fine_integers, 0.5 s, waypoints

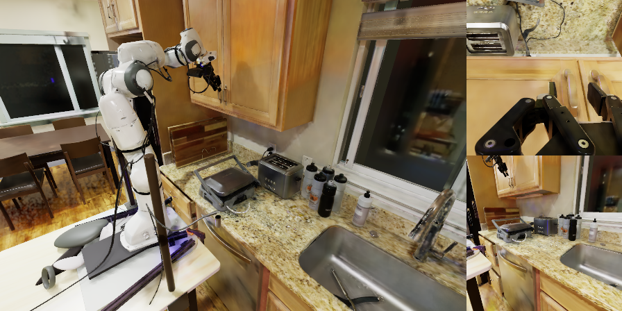R 561 243 882, 49 -2 -87, 2 100 -1, 39. Camera -226 -831 1089, 58 69 -44, 76 -65 0
56084,24258,88225,258,26292,-184,3894

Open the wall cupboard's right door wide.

57190,25567,90257,17,26195,-98,3894
